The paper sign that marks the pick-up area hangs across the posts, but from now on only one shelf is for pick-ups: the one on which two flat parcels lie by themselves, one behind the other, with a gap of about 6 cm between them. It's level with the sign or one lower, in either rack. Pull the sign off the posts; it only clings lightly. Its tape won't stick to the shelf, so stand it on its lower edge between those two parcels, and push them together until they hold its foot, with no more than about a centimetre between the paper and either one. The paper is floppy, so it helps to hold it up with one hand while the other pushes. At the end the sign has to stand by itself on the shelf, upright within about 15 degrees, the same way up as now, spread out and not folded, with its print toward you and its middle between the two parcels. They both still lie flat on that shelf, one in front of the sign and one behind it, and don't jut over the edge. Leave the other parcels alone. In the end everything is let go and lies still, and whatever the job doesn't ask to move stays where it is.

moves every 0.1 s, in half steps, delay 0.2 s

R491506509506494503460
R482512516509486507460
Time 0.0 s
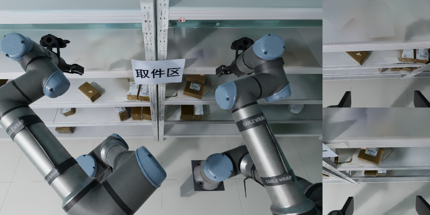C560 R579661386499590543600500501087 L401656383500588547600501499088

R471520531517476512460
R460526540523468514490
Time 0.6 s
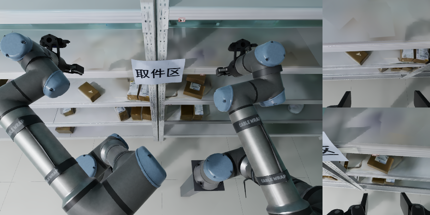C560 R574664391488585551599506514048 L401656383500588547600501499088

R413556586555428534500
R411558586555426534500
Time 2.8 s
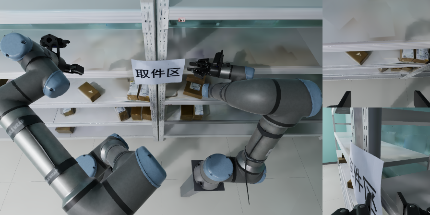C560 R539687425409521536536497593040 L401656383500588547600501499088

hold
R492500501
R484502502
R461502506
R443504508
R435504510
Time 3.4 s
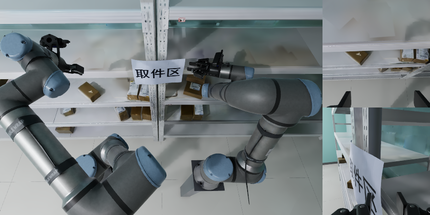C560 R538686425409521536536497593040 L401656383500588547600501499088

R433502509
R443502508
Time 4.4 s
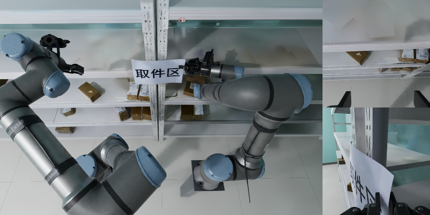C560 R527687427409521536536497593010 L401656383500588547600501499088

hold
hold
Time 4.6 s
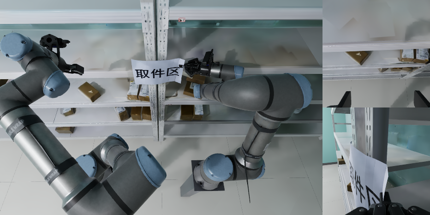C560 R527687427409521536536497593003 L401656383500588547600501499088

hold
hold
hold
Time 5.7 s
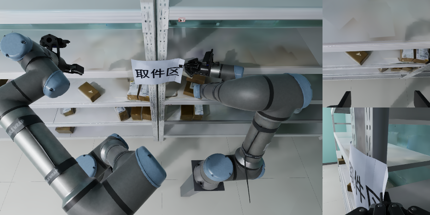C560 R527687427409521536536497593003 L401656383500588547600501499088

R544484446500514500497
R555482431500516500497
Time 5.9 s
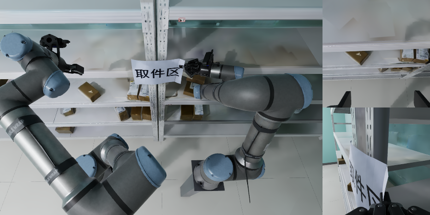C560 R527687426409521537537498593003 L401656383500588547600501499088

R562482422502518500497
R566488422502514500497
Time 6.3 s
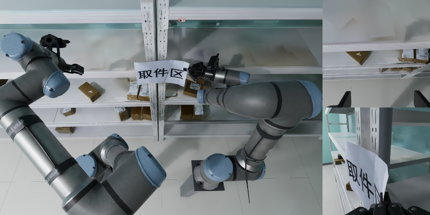C560 R533685418412521542543498590003 L401656383500588547600501499088

R547500452
R531500469
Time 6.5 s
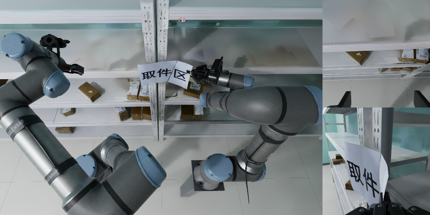C560 R537685414413521545545498589003 L401656383500588547600501499088

R518500482
R509500491
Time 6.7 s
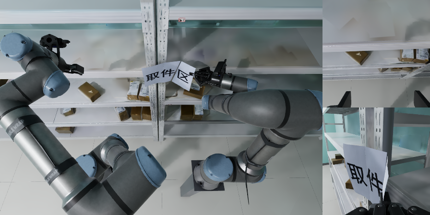C560 R540685411414521546546498589003 L401656383500588547600501499088

R505498494
hold
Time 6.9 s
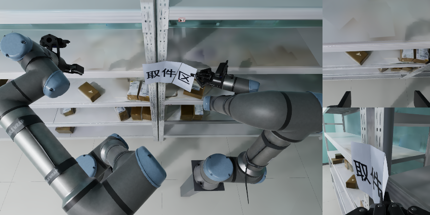C560 R542685409414521546547498588003 L401656383500588547600501499088

hold
hold
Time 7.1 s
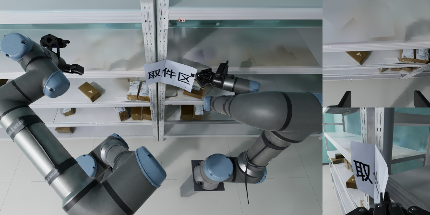C560 R542685409414521546547498588003 L401656383500588547600501499088

hold
hold
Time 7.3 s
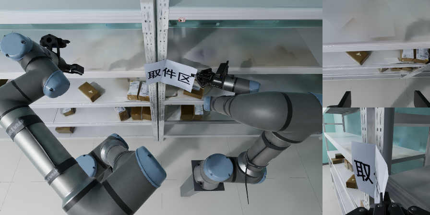C560 R542685409414521546547498588003 L401656383500588547600501499088

hold
hold
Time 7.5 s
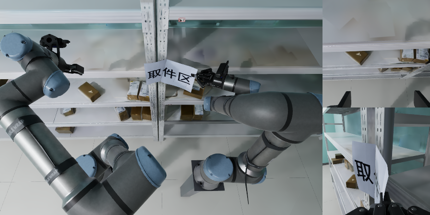C560 R542685409414521546547498588003 L401656383500588547600501499088

hold
hold
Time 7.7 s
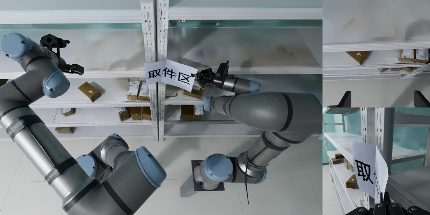C560 R542685409414521546547498588003 L401656383500588547600501499088

hold
R509508495500498500497
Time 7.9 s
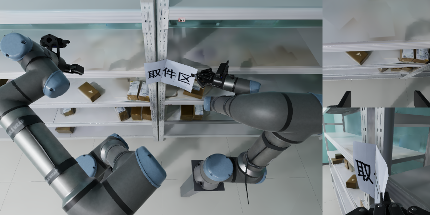C560 R542685409414521546547498588003 L401656383500588547600501499088

R517514490
R541536476500494500497
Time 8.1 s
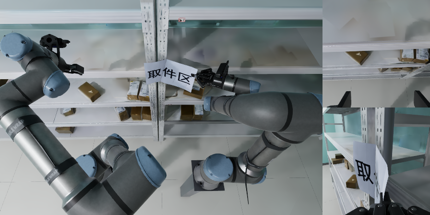C560 R542685409414521546547498588003 L401656383500588547600501499088

R562558464500494500497
R580598468
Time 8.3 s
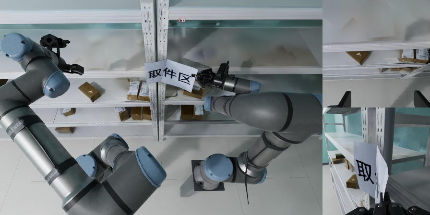C560 R543686408413521545546497589003 L401656383500588547600501499088

R591632473
R596662483
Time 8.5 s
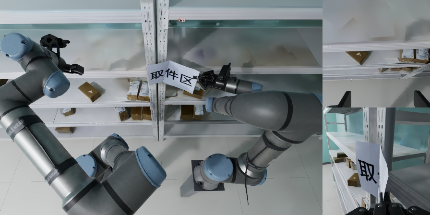C560 R546688406413521544545497589003 L401656383500588547600501499088

R597680494500502500497
R608684503500506500497
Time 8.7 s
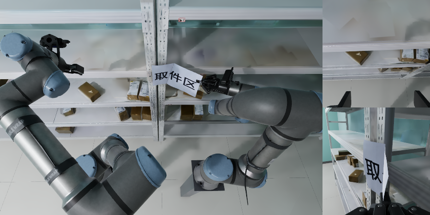C560 R552695405413521544544497590003 L401656383500588547600501499088

R618682508500510500497
R645654516500516500497
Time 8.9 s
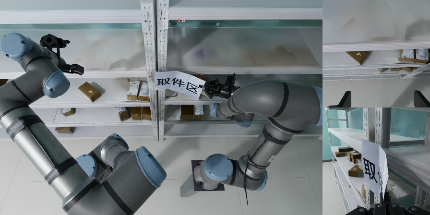C560 R557706404413521544544497590003 L401656383500588547600501499088

R666628525500522502497
R688590531500528502497
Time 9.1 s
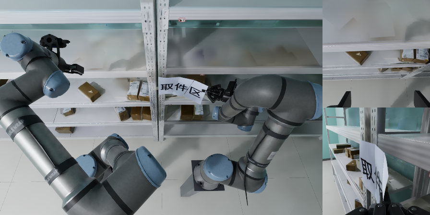C560 R564717405413521545546497589003 L401656383500588547600501499088

R703560536500532502497
R713538541500534500497
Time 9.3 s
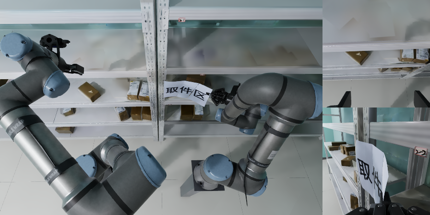C560 R574725406415521549549497587003 L401656383500588547600501499088

R719524542500536500497
R721516544500538500497
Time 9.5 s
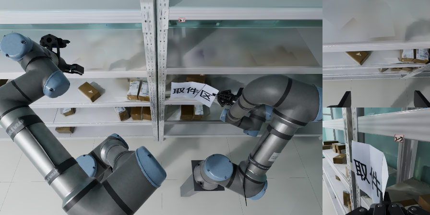C560 R586729409419521554555497583003 L401656383500588547600501499088

R723512544500540500497
R717510544500540500497
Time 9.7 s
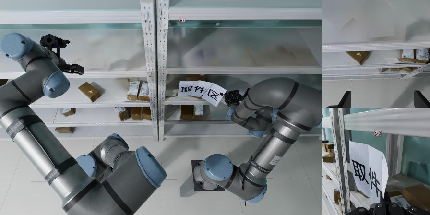C560 R599731411423521560561497579003 L401656383500588547600501499088

R711510543500540500497
R693508539500538500497
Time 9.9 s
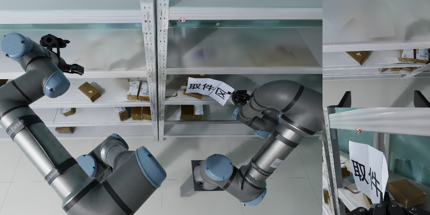C560 R615731415429521568569497573003 L401656383500588547600501499088

R677508536500534500497
R646506529500528500497
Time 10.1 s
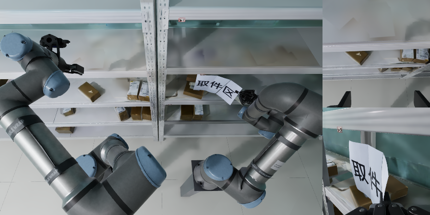C560 R624732417434521572573497568003 L401656383500588547600501499088

R620506524500522500497
R591504519500518500497
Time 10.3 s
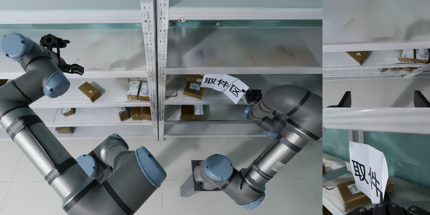C560 R635732419439521577578497563003 L401656383500588547600501499088

R571504515500514500497
R547504509500510500497
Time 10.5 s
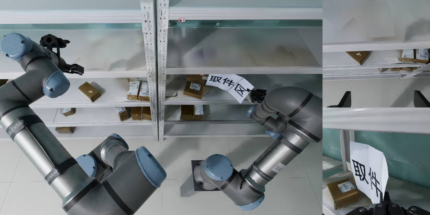C560 R643732421443521580581497559003 L401656383500588547600501499088

R530504505
R518504504
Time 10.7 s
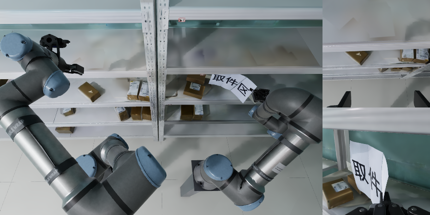C560 R647732422446521581583497556003 L401656383500588547600501499088

R510504501
R506504501
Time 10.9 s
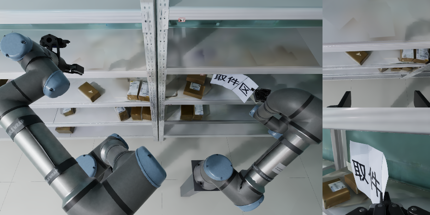C560 R649732422447521582584497555003 L401656383500588547600501499088

hold
hold
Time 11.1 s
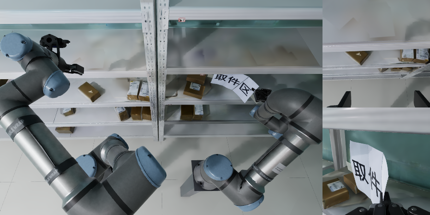C560 R650733422447521582584497554003 L401656383500588547600501499088

hold
hold
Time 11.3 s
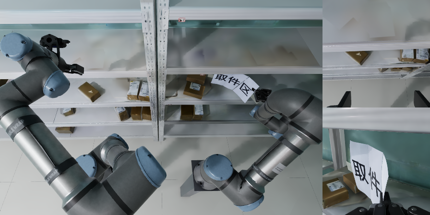C560 R650733422447521583584497554003 L401656383500588547600501499088

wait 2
R494512501 L520516504502502500474
R490524503500498500497 L538534506502502500474
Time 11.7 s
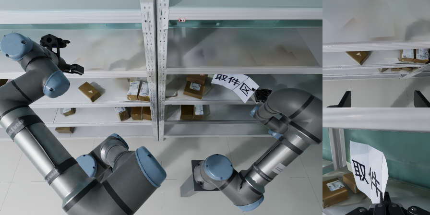C560 R651733422448521583584497554003 L401656383500588547600501499088

R481550508500494500497 L559552510504504498474
R473570513500492500497 L573564511504504498490
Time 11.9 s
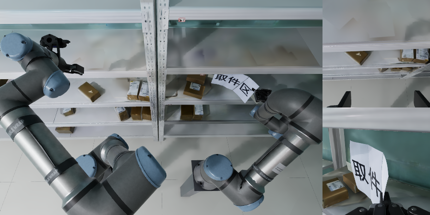C560 R651733422448521583584497554003 L401656383500588547600501499088

R459566526500490500497 L601590514508506499487
R446554537500488500497 L625610518508506499500
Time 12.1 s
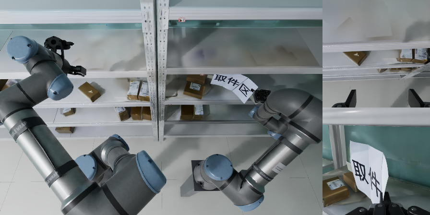C560 R650736422447521582584497555003 L404659384500588548600501498068

R433536548500486500497 L647630521510508499500
R422522559500486500497 L662642524512508497500
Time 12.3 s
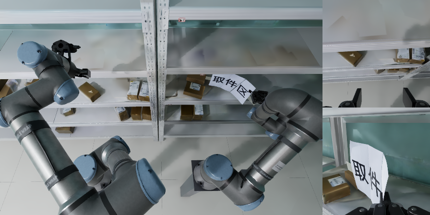C560 R648740423445521581583497556003 L410664385501587549600500497061

R409512569500484500497 L671650523512510497500
R398508580500482500497 L675654523512510497500
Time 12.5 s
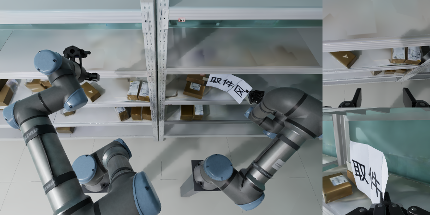C560 R644743426443521580581497559003 L418671386502586550600500496062

R387504587500480500497 L677656524512510497500
R380504591500478500497 L679658522512510497500
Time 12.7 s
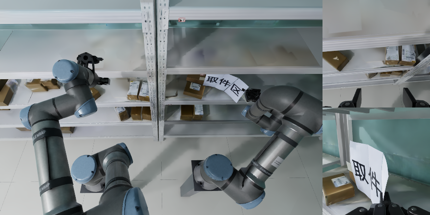C560 R639744430441521578579497561003 L428680388503585553600500494062

R378502594500478500497 L681658522512510497500
R376502594500478500497 L681658522512510497500
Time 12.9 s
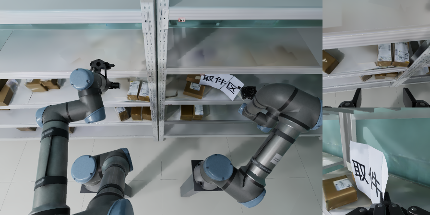C560 R632744435438521575577497564003 L439689390505584555600500492062

R378502594500476500497 L681658520512510497500
R378502592500472500497 L679658520512510497500
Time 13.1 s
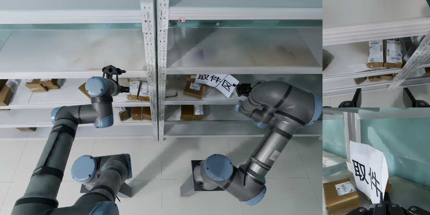C560 R625744441434521572573497568003 L449698392506582557599500489062

R385502587500468500497 L679658520512510497500
R389504583500464502497 L679658520512510497500
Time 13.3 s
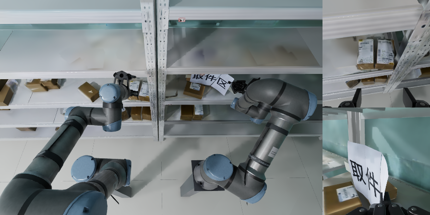C560 R618744446431521569570497571003 L460708393508581559599499487062

R403504571500466502497 L679658520512510497500
R418508560500468502497 L679660520512510497500
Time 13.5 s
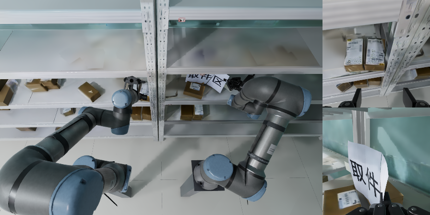C560 R611744452427521565566497575003 L471717395510579560599499485062

R442512540500476500497 L679658522512510497500
R463518527500484500497 L679658522512510497500
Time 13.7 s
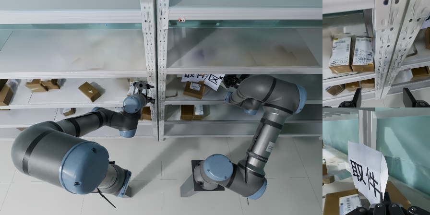C560 R605745456422521559560497580003 L481727396511578562599499483062

R479514514500492500497 L679658524512510497500
R489510507 L678658526514510497500
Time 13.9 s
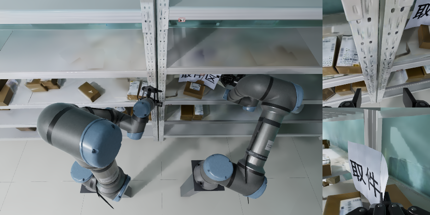C560 R601745459419521555555497583003 L492736398513576564598499481062

R494506503 L678656534514510497500
R496502502 L679652540514510497500
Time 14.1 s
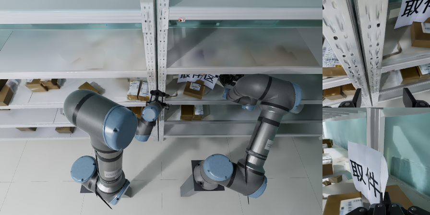C560 R599746460418521553553497584003 L503745400515574565598499479062

R496502502 L679644556512510497500
L680638570512510497500
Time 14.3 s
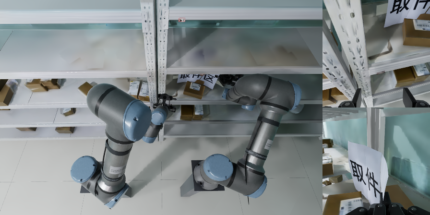C560 R599747461418521553553497585003 L513754402517572567597499477062

L674620592510510497500
L666606609510508497500
